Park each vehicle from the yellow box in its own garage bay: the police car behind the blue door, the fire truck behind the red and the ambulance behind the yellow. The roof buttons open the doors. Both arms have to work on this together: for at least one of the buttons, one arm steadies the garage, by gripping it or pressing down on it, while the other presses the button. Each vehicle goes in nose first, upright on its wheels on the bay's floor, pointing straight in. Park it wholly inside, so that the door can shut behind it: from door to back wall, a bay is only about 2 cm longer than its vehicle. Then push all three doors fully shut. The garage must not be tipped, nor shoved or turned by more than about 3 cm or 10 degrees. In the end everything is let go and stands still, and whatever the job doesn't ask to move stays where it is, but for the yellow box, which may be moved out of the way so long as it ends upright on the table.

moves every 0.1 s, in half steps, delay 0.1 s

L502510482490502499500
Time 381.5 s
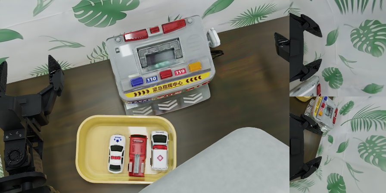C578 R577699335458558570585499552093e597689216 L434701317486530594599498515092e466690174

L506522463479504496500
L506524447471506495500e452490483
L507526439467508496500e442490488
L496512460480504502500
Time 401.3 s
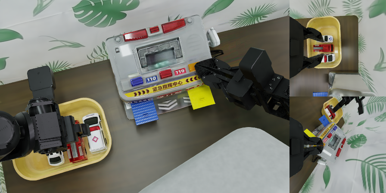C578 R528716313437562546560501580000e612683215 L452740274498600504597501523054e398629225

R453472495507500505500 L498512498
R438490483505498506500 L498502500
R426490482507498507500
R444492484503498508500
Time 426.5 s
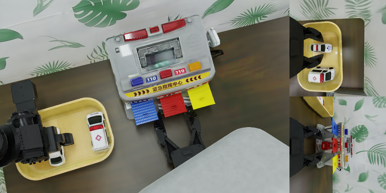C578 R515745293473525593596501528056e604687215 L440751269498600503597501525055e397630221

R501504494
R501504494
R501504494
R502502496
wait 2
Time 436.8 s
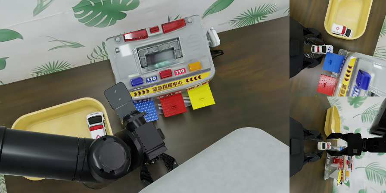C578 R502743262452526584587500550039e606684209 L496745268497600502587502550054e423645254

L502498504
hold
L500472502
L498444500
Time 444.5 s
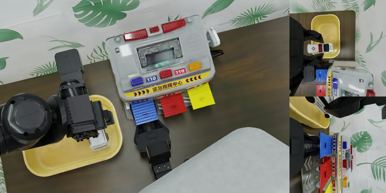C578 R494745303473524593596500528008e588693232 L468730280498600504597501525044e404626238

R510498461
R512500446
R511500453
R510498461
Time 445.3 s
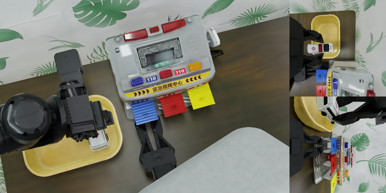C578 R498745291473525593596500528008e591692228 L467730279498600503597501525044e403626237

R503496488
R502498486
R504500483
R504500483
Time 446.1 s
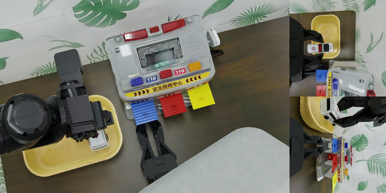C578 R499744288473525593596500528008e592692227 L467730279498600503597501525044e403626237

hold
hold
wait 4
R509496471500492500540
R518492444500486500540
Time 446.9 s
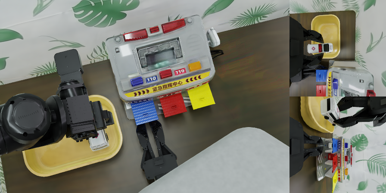C578 R499744287472524593596500529011e594692227 L467730279498600503597501525044e403626237

R516498448498488500540
R516496448498486500532 L515498492500496500490
R519492439500482500521 L532498482500492500490
R526496425498480500512 L544500475500492498490
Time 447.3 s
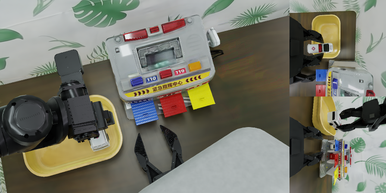C578 R503742277463524590592500538058e601689225 L469730279497600504596502528044e404626238

R513496452498488500500e530486481 L530500483
R508498465500492500500e520488480 L538500478500492500490
R508496467500492500500 L553498472500486500490
R510500463500490498500 L566500460498490498490
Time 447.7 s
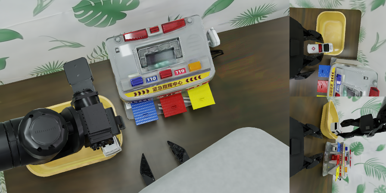C578 R505741267455524586589501546065e608687223 L476730275497600504594501534044e406629240

R489500469500494500500 L564502465500488498490
R469502477498496500500 L568502464500488500490
R474502487 L549502472498494498490
R491504495 L543512489500498498490
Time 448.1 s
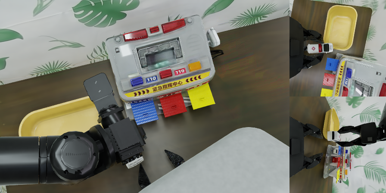C578 R503741261451525584587501550065e608686221 L487730268497600503591501542044e411636246

R498504500 L541522504500494500490
R498504500 L530518501e532504533
L517522504e525496525
L509528511
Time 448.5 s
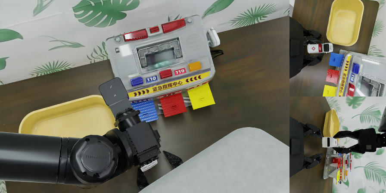C578 R502741261451525584587501550065e607686221 L494733268498600502590501544044e417639251

L511532507
L509522505
L504518504
L502518504
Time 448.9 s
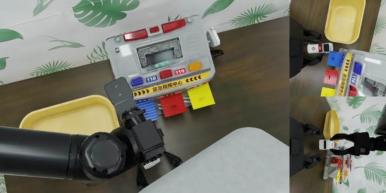C578 R502741261451525584586501550065e607687221 L496738269497600503590501544044e420640253

L500518502
L500516502e509498509
L502514502e509496509
L498514502
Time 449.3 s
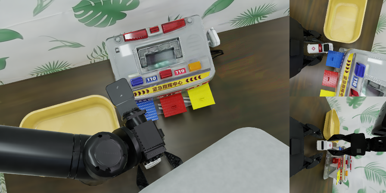C578 R502741261451525584586501550065e607687221 L497741269498600502590501544044e421641254

L498514502
L500510502
L500504502
hold
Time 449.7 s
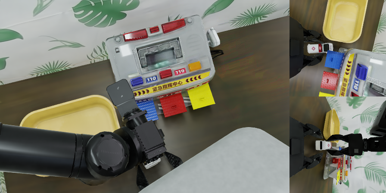C578 R502742261451525584586501550065e607687221 L497742269497600502590501544044e422642255

hold
R500500500500500500465
R500500500500500500465
R500500500500500500472
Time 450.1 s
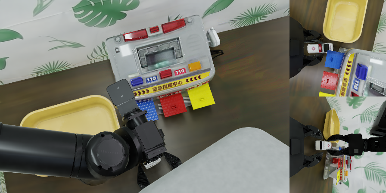C578 R502742261451525584586501550052e607687221 L497742269498600503590501544044e422642255

R502500500502500500487
R502500500502500500487
R502500500500500500487
hold
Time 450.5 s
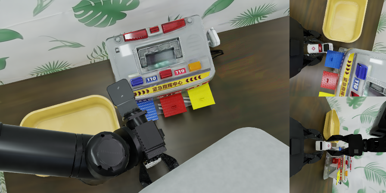C578 R502742261451525584586501550044e607687221 L497743269498600503590501544044e422642255

hold
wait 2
L498502500500500500514
L498502500500500500512
L500500500500500500509
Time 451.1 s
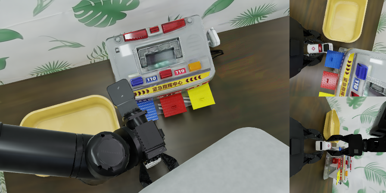C578 R502742261451525583586500551044e607687221 L497743269497600503590501544049e422642255

L504498500
L504498500
L504498500
L504498500
L502470500
L498440500
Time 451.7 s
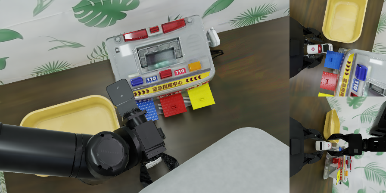C578 R502742261451525583586500551044e607686221 L496742269497600502590501544055e422641255

L498450502
L485454508500504504500
L469446510497508510500
R522500514500504500490 L454444523496510515500
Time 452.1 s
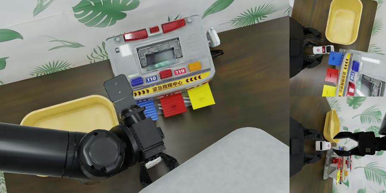C578 R502742261451525583586501550044e608686221 L494732269495600501591504542055e419635254

R541500528500510500490 L445454528494512519500
R550504533500510498490 L441462531494512519500
R554502534500510500490 L451468528496510515500e499448506
R563502539502512500490 L458474523497508512500e503452506
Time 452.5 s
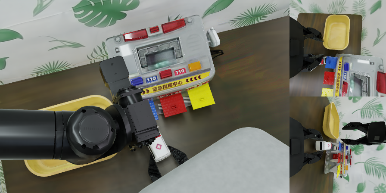C578 R509742266456525586589501545044e611685222 L484723273484599497593516533055e418626255

R567504541502512498490 L460478521497508512500
R545502527500508498490e521488494 L471486511497506510500
R546502529500508500490e519486492 L487494508
R552502530500510500490
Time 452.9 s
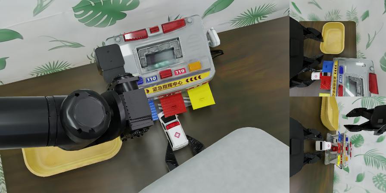C578 R520742272462525589592501539044e616683223 L478719276477597497593523529055e418620256

R554504534500510498490 Le505484506
R543502527500508500490 Le507482505
R528500519
R524502513502504498490
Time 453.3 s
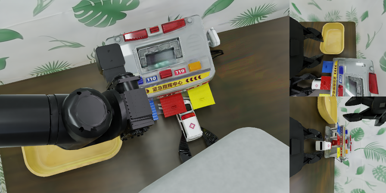C578 R529742278468525591594501533044e619681223 L478719276476597497593524528055e419618257

R522502514500504498490
R522502514500504500490
R517500512
R515502508500502500490
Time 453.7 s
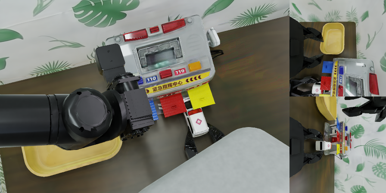C578 R533742280470525592595501531044e621680224 L478719276476597497593524528055e419618257

R515504508e503496492
R513502507500502498490
R515502506
R511500507502502500490
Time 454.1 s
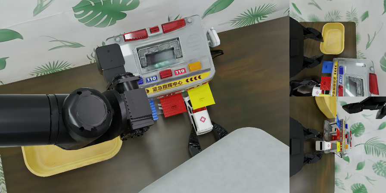C578 R535742282472525592596501529044e621679223 L478719276476597497593524528055e419617257

R509502507
R504502502 Le502490502
Le502490502
hold
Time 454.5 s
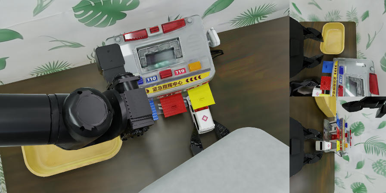C578 R537742282472525593596501528044e622679223 L478719276476597497593524528055e419617257

hold
hold
R495502525500502500490
R489502549500504500490
R482498570
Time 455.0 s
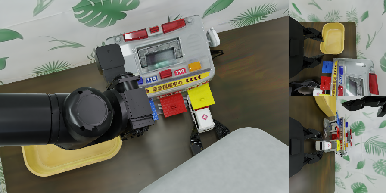C578 R536743285473526593596501528044e621679224 L478719276476597497593524528055e419616257

R479494569
R484494552
R487496542e491506505
R488500536e490506501
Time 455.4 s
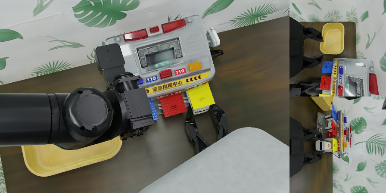C578 R533743296474525593596501527044e619681228 L478719276476597497593524528055e419616257

R494500533
R492502523
R492500523
R494502519
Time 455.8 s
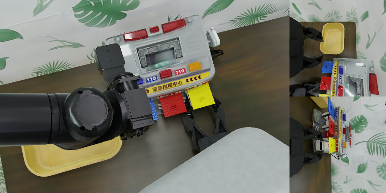C578 R532743301474525593596501527044e618682229 L478719276476597497593524528055e419616257

R496502517
R496502515
R496502517
R496502517
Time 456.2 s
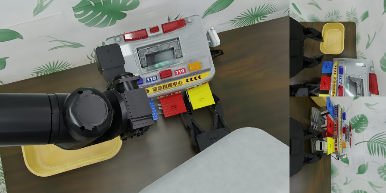C578 R531743304474525593596501527044e617682230 L478719276476597497593524528055e419616257

R495502513
R497500508
R498500504
hold
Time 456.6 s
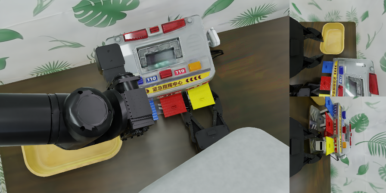C578 R530744305474525593596501527044e617683230 L478719276476597497593524528055e419616257

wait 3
R500500502500500498514
R500500502500502498514
R500498502500502500511
R500500500500500500505
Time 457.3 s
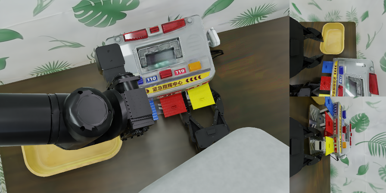C578 R530744306475525593596500526053e616683231 L478719276476597497593524528055e419616257

hold
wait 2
R504504485
R507506475
R509510469
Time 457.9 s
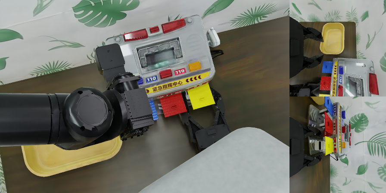C578 R531743305475524594597500526056e617683230 L478719276476597497593524528055e419616257

R505510475
R504508479
R504506481
R504506481
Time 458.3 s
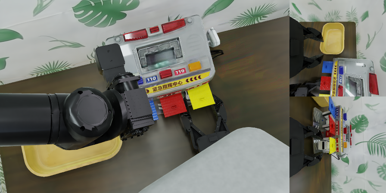C578 R532744301475524594597500526056e617683229 L478719276476597497593524528055e419616257

R504506481
R504508481
R504508481
R504506485
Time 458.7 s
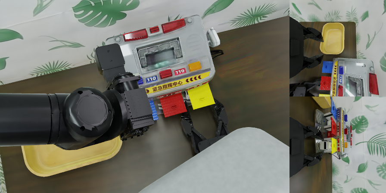C578 R532745299475524594596500526056e617682228 L478719276476597497593524528055e419616257

R503506490
R501504492
R501504494
R499504494
R499504494
R500502496
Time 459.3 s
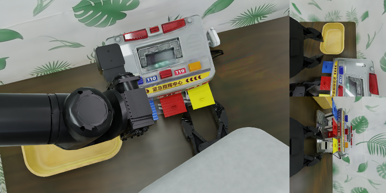C578 R533745298475525593596500526056e617682227 L478719276476597497593524528055e419616257

hold
hold
hold
R500500500500500500460
R500500500500500500460
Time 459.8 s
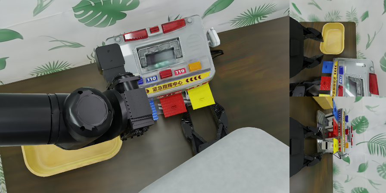C578 R533745297475525593596500526052e617682227 L478719276476597497593524528055e419616257

R500500500500500500460
R500500500500500500478
R500500500500500500490
hold
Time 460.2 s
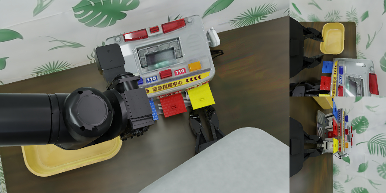C578 R533745297475525593596500526010e617682227 L478719276476597497593524528055e419616257

hold
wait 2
R494502523
R487504546
R485500560
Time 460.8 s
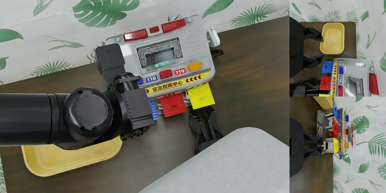C578 R532746299474526593596500527007e617683228 L478719276476597497593524528055e419616257

R485496560
R486498556
R486496556
R492496537e490506503
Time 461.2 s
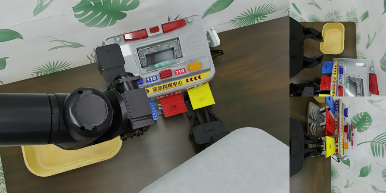C578 R529746309474526593596500527007e614684231 L478719276476597497593524528055e419616257

R498496516e495502494
R510500479
R513498454
R516496444
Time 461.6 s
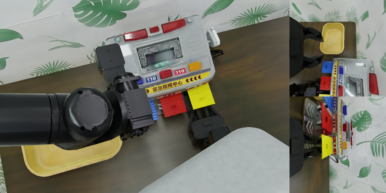C578 R529745310475525594597500526007e614684231 L478719276476597497593524528055e419616257

R512496448
R511498458
R508498467
R506498479
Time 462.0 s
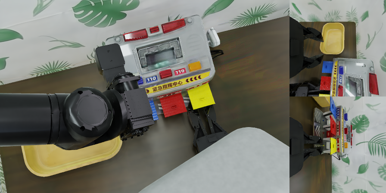C578 R532745301475525593597500526007e616683227 L478719276476597497593524528055e419616257

R504498483e504496481
R504496483e502496482
R506498485
R505496489
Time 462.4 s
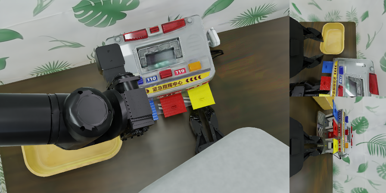C578 R533745296474525593596500527007e617682224 L478719276476597497593524528055e419616257

R505496491
R503498490
R503498490
R503498492
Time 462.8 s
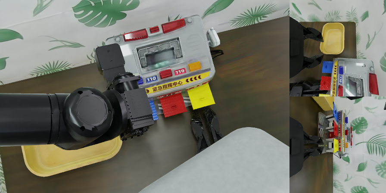C578 R533744295475525593596500526007e618681223 L478719276476597497593524528055e419616257

R502500496
hold
hold
hold
R487490475506500503540
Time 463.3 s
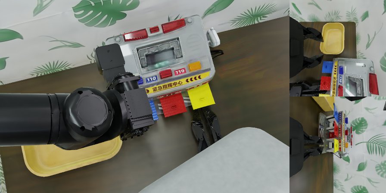C578 R534744294475525593596500526007e617681222 L478719276476597497593524528055e419616257

R475482453513500505540
R470472443517498504540
R476462450521498506528
R487442469525500507517
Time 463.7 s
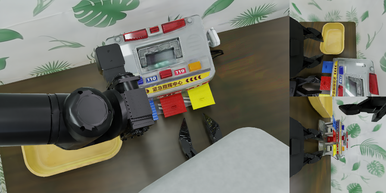C578 R530740287474516595596500527045e614683219 L478719276476597497593524528055e419616257

R492432483527500507509
R496434502523500508500
R498444514519500506500e496498486
R494460537515500504500e493502491
